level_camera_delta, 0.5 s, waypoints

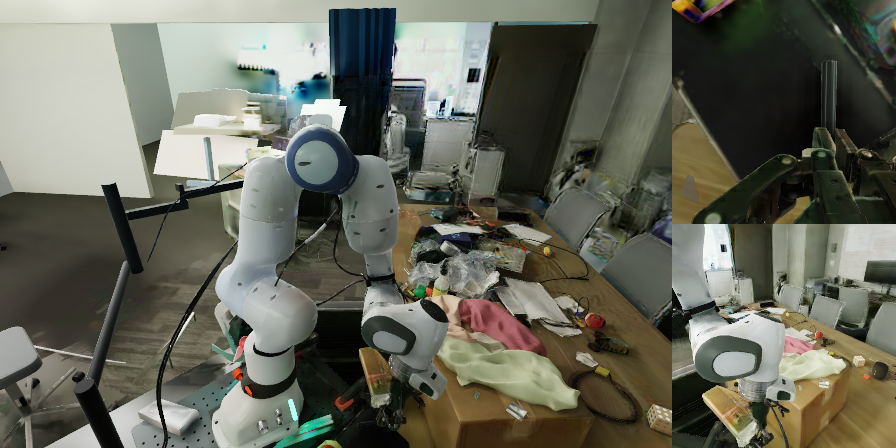R 114 803 534, -29 96 -5, -15 1 99, 9. Camera 1097, 0 44 90, 100 0 0

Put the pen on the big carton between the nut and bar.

R531459504501498502491
